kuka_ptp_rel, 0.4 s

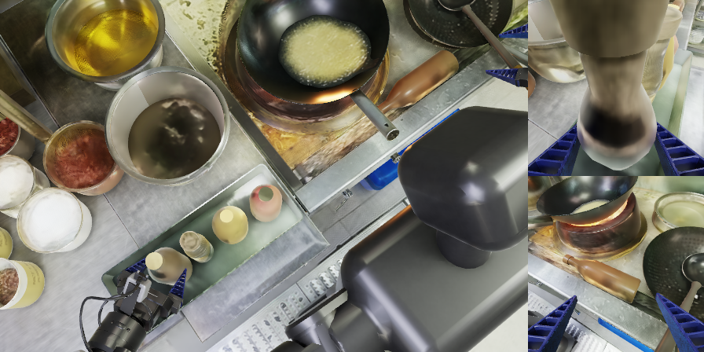R joints 65 -75 -36 -92 17 -52 -12, 239 -514 188, 72 40 -57, 48 -88 -1, 103. L joints -8 91 -51 -72 6 -66 45, 300 387 124, 43 -78 -46, -88 -48 0, 79. Camera 109 263 1165, 21 -16 -97, -59 -81 0

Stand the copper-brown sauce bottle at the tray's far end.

L: PTP_REL {A1 -0.20, A2 0.04, A3 0.05, A4 0.32, A5 -0.23, A6 -0.65, A7 -0.12}
L: GRIP(91.3)
